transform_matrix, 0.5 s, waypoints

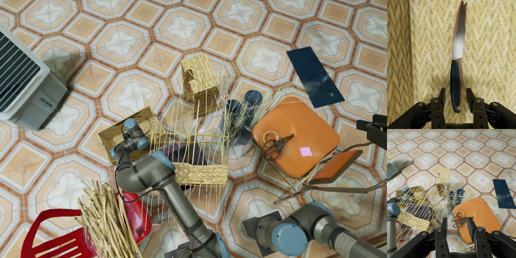R 279 -332 1067, 60 0 -80, -1 -100 0, 40. L 791 316 44, -1 4 -100, 97 24 -1, 42. Camera 241 98 1487, 33 -11 -94, -32 -95 0
right matrix: 0.799 -0.005 0.601 0.279 -0.005 -1.000 -0.002 -0.332 0.601 -0.002 -0.799 1.067; gripper: 0.040
left matrix: -0.237 0.971 -0.014 0.791 0.971 0.238 0.035 0.316 0.037 -0.005 -0.999 0.044; gripper: 0.042

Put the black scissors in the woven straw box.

right matrix: 0.799 -0.006 0.601 0.279 -0.006 -1.000 -0.002 -0.332 0.601 -0.002 -0.799 1.067
left matrix: -0.237 0.972 -0.010 0.792 0.971 0.237 0.036 0.312 0.038 -0.001 -0.999 0.242
